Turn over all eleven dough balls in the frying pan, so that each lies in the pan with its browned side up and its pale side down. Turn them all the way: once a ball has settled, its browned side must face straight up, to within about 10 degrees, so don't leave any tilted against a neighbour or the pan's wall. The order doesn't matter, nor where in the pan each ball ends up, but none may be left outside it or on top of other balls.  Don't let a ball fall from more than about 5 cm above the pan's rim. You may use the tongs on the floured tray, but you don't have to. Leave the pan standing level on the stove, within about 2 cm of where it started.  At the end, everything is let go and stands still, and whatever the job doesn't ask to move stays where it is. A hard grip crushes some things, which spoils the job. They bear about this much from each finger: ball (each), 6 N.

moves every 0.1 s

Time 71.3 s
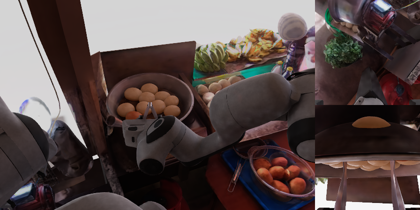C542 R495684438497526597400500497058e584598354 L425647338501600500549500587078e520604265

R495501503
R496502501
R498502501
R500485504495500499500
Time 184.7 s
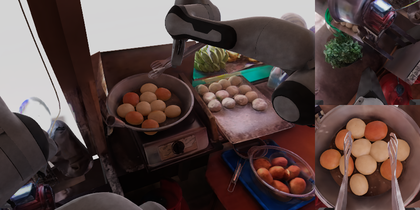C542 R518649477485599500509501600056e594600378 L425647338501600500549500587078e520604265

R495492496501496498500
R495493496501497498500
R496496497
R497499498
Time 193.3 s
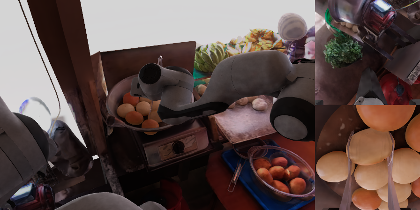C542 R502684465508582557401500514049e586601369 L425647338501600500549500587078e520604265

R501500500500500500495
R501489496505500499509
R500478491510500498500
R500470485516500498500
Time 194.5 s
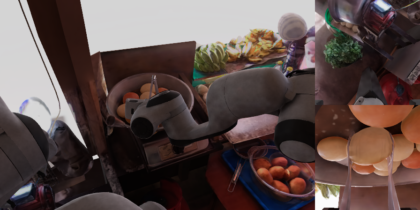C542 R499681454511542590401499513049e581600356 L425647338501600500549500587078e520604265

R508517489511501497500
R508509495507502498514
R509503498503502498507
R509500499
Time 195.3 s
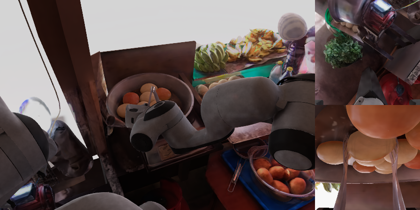C542 R499684453513534593401499514057e578603354 L425647338501600500549500587078e520604265

R507500496
R506500496
R505499497
R504498498
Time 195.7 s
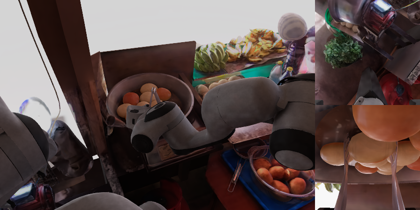C542 R501685452513534593401500514057e579602354 L425647338501600500549500587078e520604265

R503482503494500501500
R502468508489500502500
R502455515481500502500
R502448520474499503500
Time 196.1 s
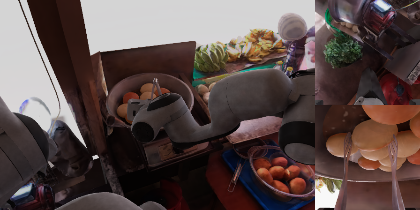C542 R502677453515543589401501516057e584598354 L425647338501600500549500587078e520604265

R501452525472497504500
R498460528472495505500
R495479528472494505500
R492494528473493505500
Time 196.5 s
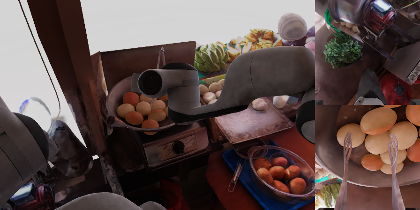C542 R506664460511567574401501514057e593593359 L425647338501600500549500587078e520604265

R489504528473493504500
R487508530474492504500
R484509532474492504500
R483511534475492504500
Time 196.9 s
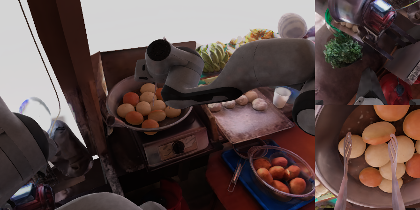C542 R507665465505585553400501507057e594594365 L425647338501600500549500587078e520604265

R482514535475493503500
R481517535474493502500
R480520533476494502500
R480521531479494503500
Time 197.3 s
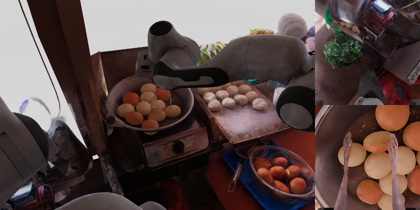C542 R506668471504595530400503502057e591600374 L425647338501600500549500587078e520604265

R480521528483495503500
R482519524486496504500
R483516520489496504500
R485514517491497504500
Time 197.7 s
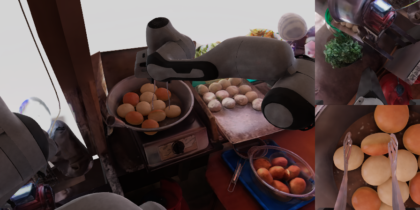C542 R505672475504598519400504500057e588607380 L425647338501600500549500587078e520604265

R486512516491497504500
R487512515491497505500
R488512516491497505500
R489511516493498505500
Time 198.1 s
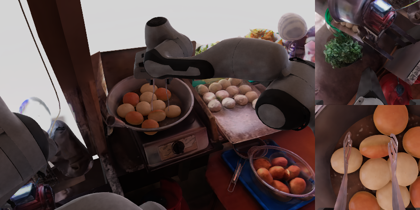C542 R504675476505599512400505499057e586611384 L425647338501600500549500587078e520604265

R490508515494498505500
R490506513496498505500
R490505511496498505500
R490504510497498505500
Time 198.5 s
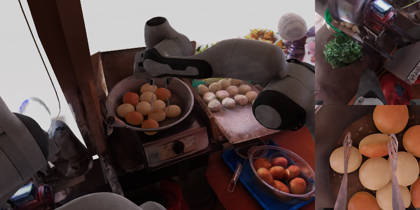C542 R504676477505599511400505498057e585613386 L425647338501600500549500587078e520604265

R491504510497498506500
R492503511498498505500
R494499510499499504500
R494495508
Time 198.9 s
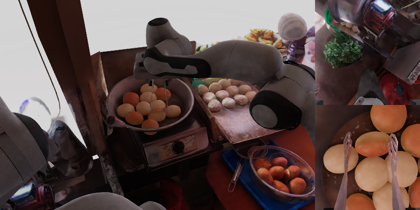C542 R503679479501600507400501497057e585616388 L425647338501600500549500587078e520604265

R495492503
R496493499
R499496497
R501499497
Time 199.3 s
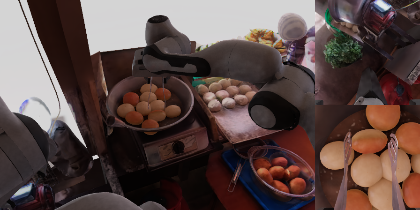C542 R501677480499600508400499496057e584617389 L425647338501600500549500587078e520604265

R502500498
R502501498
R502500498
R502500499
R502500499
R502500499
R502500499
R502500499
R502500499
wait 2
R500499499
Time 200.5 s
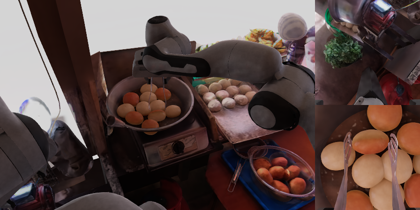C542 R501677480500600508400500497057e584617389 L425647338501600500549500587078e520604265

R500498499
hold
hold
hold
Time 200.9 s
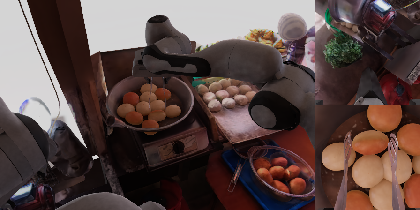C542 R501677479500600508400500496057e584616388 L425647338501600500549500587078e520604265

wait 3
R495500502500495500500
R491499503500490500500
R487499505500485500500
R483499508500483500500
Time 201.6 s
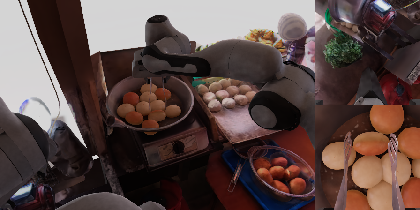C542 R500676479499600508401500489057e584616388 L425647338501600500549500587078e520604265

R486511506500487500500
R490524505499491500500
R494534502499495500500
R495539501500496500500
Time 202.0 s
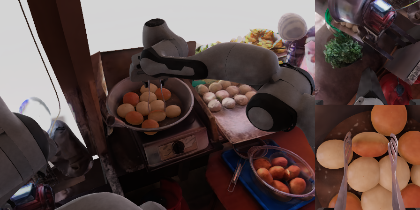C542 R499679478500600507402501482057e583618389 L425647338501600500549500587078e520604265

R497535500500497501500
R498529499501497501500
R498519500501497501500
R498511501
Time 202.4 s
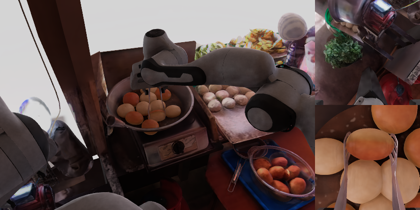C542 R499689477499600507402500482057e583619389 L425647338501600500549500587078e520604265

R497505501
R497501502
R497501502
R497501502
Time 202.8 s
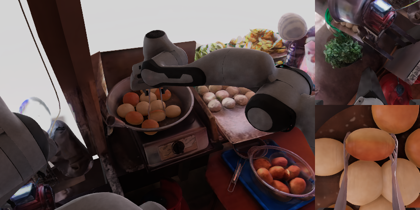C542 R499690477499600507402500482057e583619389 L425647338501600500549500587078e520604265

R497501502501497500495
R498501502500498500495
R499501503500498500495
R500501503500499500495
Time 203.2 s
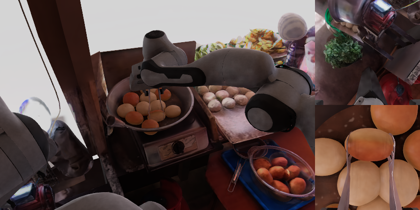C542 R498690477498600507402500480052e582619389 L425647338501600500549500587078e520604265

R500501504501499500495
R500501504501500500495
R500501503501500500495
R500501502500500500495
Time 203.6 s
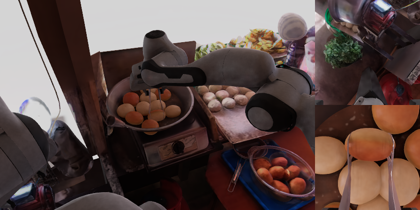C542 R498690477498600507402500479050e583619389 L425647338501600500549500587078e520604265

R500485498506500501509
R501469495511500502500
R503450488518501503500
R508437478521503504500
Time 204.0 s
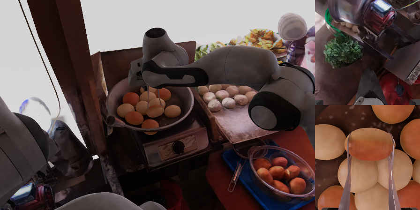C542 R496683480495598520403500477050e584615387 L425647338501600500549500587078e520604265

R517436476522509503500
R527442477521514503500
R536462487518520502500
R539480496515524502500
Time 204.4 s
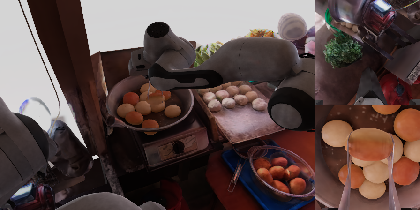C542 R500666477496590543401501489050e589603376 L425647338501600500549500587078e520604265

R539494503512526501500
R536499507512527501500
R531499509512527500500
R528496508512527500500
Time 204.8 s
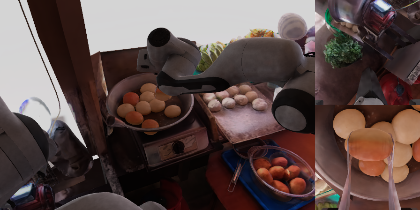C542 R509665481509584554401502513050e590600373 L425647338501600500549500587078e520604265

R526495508512527499500
R525495509512528498500
R522496511512528496500
R519496514513529495500
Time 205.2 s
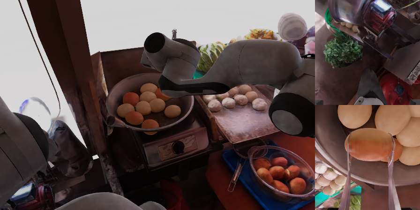C542 R516665483525578558407501538050e587602371 L425647338501600500549500587078e520604265

R512500514515527493500
R507504513517525491500e471529506
R499517505520519489500e468531501
R493529498522514487500
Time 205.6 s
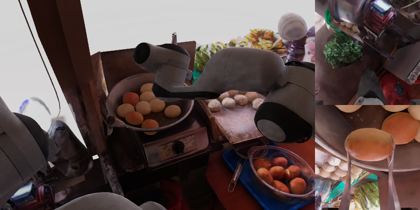C542 R519667486542567561417502555050e582607373 L425647338501600500549500587078e520604265

R493524495517509490500
R491526491518507489500
R492523489519505488500
R495513492517504490500
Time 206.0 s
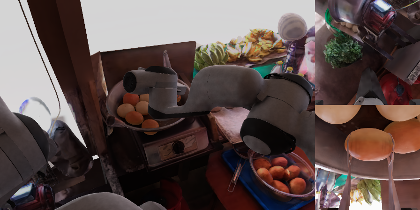C542 R516679483552550569419503559050e573615371 L425647338501600500549500587078e520604265

R494514491517504490500
R494513491518504490500
R496509493517504491500
R496506494515503492500
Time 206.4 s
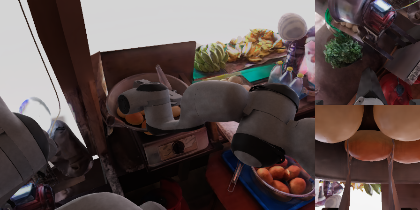C542 R514686480557535574420503560050e567622368 L425647338501600500549500587078e520604265

R498500497511503495514
R500497500508503498500
R502494502506503500495
R503490502505503500495
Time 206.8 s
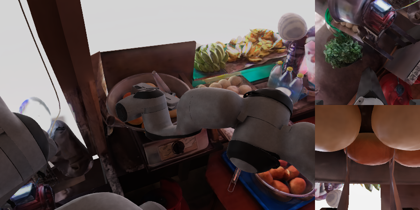C542 R513688480558530576420503560057e565625367 L425647338501600500549500587078e520604265

R503491501505503500500
R503491500505503500495
R502493499504502500495
R501496498503502500496
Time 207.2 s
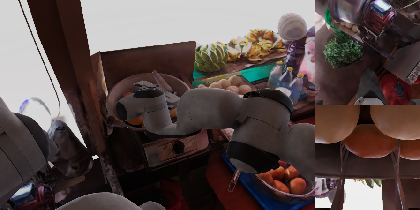C542 R513686480559527576421501561059e565625366 L425647338501600500549500587078e520604265

R500499498501501500495
hold
hold
R501501501499500501495
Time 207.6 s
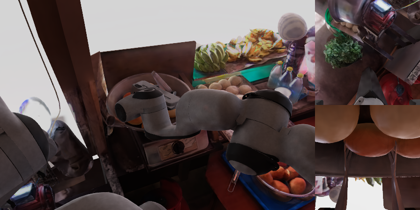C542 R513685480560526576421500562058e564625366 L425647338501600500549500587078e520604265

hold
R501501500499500501495
hold
hold
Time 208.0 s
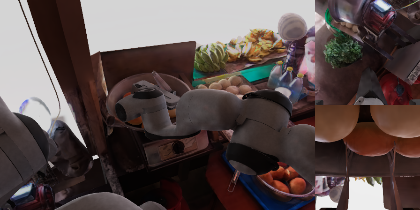C542 R513685480560526576421500562055e564625366 L425647338501600500549500587078e520604265

hold
hold
hold
hold
hold
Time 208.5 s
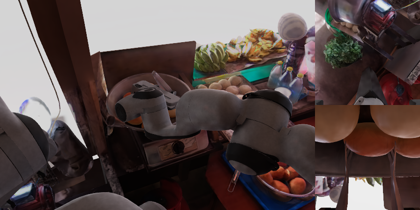C542 R513685480560526576421500562055e565625366 L425647338501600500549500587078e520604265

R503485503495500504500
R506469507490500508500
R511452512484500512500
R514440516479499515500
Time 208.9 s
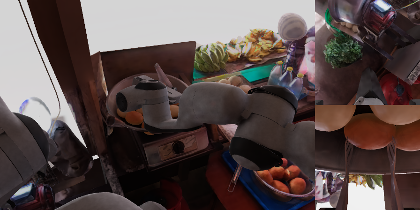C542 R514679482558536573422499563055e568621367 L425647338501600500549500587078e520604265

R516442514476495516500
R516450511475493517500
R515470505476489516500
R514488501477487514500
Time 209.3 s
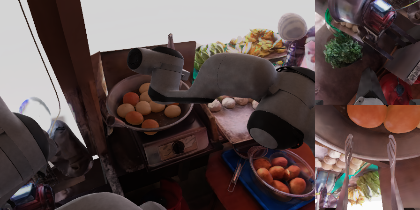C542 R518664488545562564419498559055e579609371 L425647338501600500549500587078e520604265

R513502498477486513500
R512507496476485512500
R511507497476484511500
R510505499477484510500
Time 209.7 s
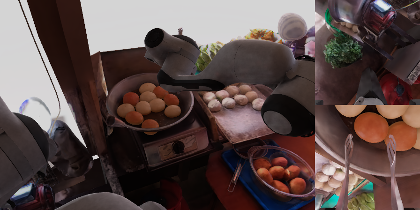C542 R521665489530578554413499550055e586604374 L425647338501600500549500587078e520604265

R508504499477484510500
R506505500477484510500
R503506500476484509500
R500506502477484508500
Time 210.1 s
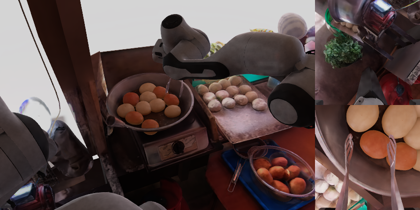C542 R524668490513593534407499536055e592603380 L425647338501600500549500587078e520604265

R498508503476484507500
R495511504476484506500
R493517506478486505500
R491521508480488504500
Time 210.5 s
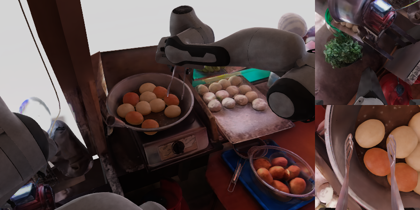C542 R525670489503599514403499526055e594605386 L425647338501600500549500587078e520604265

R491521508483489503500
R491516507488491502500
R492512506491493502500
R493508505492494501500
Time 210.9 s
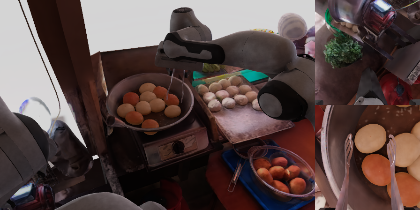C542 R524677491500600500402500519055e592614393 L425647338501600500549500587078e520604265

R495506503492495501500
R496506503492495501500
R497507504492495502500
R497507504494496502500
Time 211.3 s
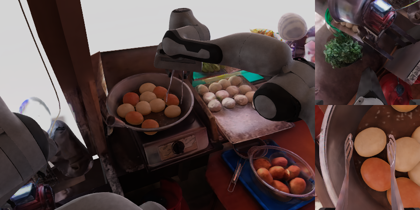C542 R523679491500600494402501517055e591618396 L425647338501600500549500587078e520604265

R498504504495496502500
R498502503497497501500
R498499501498497501500
R498498500498497501500
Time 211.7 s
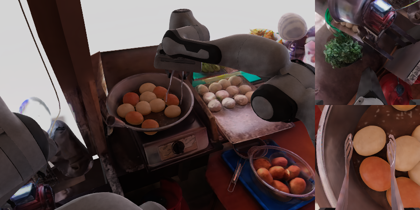C542 R523680493499600492401500517055e591621398 L425647338501600500549500587078e520604265

R499498499498497501500
R499498499498497501500
R500499500498498500500
hold
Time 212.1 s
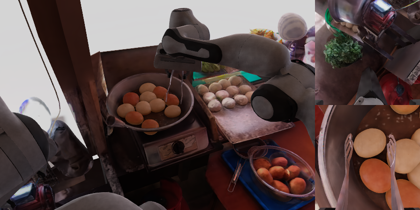C542 R523679492499600490401500515055e591621398 L425647338501600500549500587078e520604265

hold
hold
hold
hold
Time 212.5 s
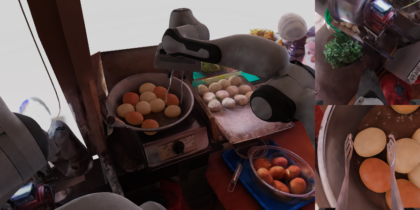C542 R522680493499599490401500514055e591622399 L425647338501600500549500587078e520604265

hold
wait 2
R503501497497500501500
R507502494493500501500
R505503497492500501500
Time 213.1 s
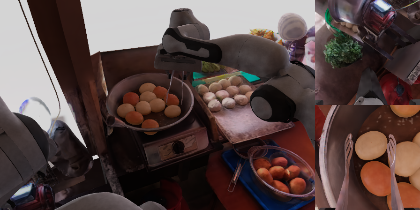C542 R523680491499599486401501514055e591623400 L425647338501600500549500587078e520604265

R502503502493500502500
R497505508495500502500
R494506510496500502500
R493511508497500501500
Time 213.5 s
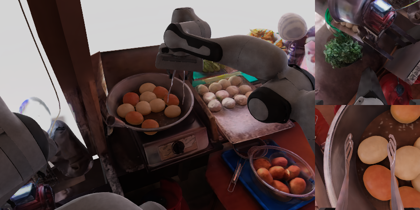C542 R524681492498598479401501514055e591628403 L425647338501600500549500587078e520604265

R493515506
R493521501
R495523497
R496517497
